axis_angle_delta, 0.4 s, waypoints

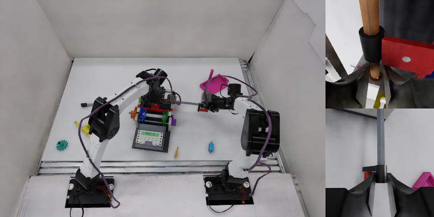R 383 -228 85, 35 79 -50, 90 -14 41, 18. L 426 49 86, 28 -9 -95, -94 15 -30, 24. Camera -170 -14 946, 53 -1 -85, -1 -100 0

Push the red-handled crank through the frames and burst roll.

right position: 0.3 1.6 0.0; rotation: -0.07 -1.00 -0.02 5.5; gripper: 0.0
left position: 0.0 0.0 0.0; rotation: -0.71 0.67 -0.21 0.3; gripper: 2.3
